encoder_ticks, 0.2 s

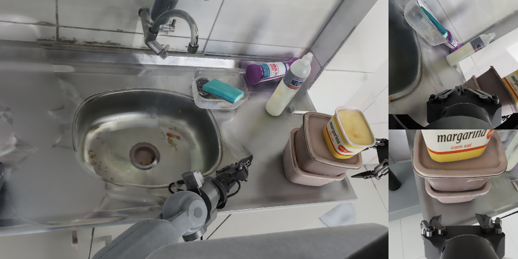R joints 23 6 -82 53 40 26 -74, 394 -591 73, 18 46 -87, 96 -27 6, 80. L joints 48 -81 29 -84 -75 0 -4, 429 -270 65, 59 -79 -16, -29 -39 87, 0. Camera -2 202 849, 52 -33 -79, -18 -95 27
2306,2119,1116,2657,2500,2339,1207,80,2595,1126,2377,1098,1198,2046,1999,0

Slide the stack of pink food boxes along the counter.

2294,2128,1110,2648,2506,2356,1215,80,2599,1116,2380,1113,1205,2024,2012,0
